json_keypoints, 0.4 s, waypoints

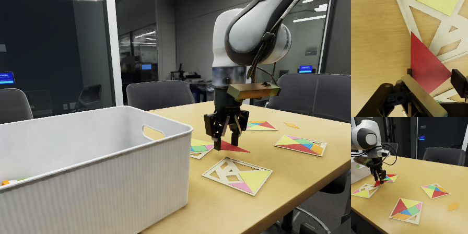R 446 156 42, -4 2 -100, 1 100 2, 59. Camera 26 535 273, 86 -45 -26, -47 -88 -2
{"arm": {"points": [450.1, 153.6, 162.3, 445.5, 116.9, 41.5, 446.2, 195.8, 43.3]}}

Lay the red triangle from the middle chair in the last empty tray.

{"arm": {"points": [402.8, 155.3, 160.3, 408.6, 136.7, 40.3, 397.5, 173.4, 40.2]}}
